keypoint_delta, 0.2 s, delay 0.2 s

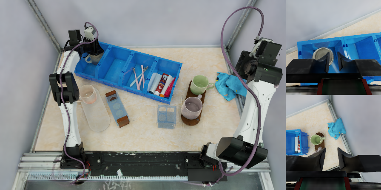R 408 649 467, 27 68 68, 92 1 -38, 45. L -286 854 806, 52 49 70, 85 -20 -50, 28. Camera 964, -2 87 49, 100 3 0

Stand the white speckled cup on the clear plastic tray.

R500500500495500501504500498 L501522501500498504490499505
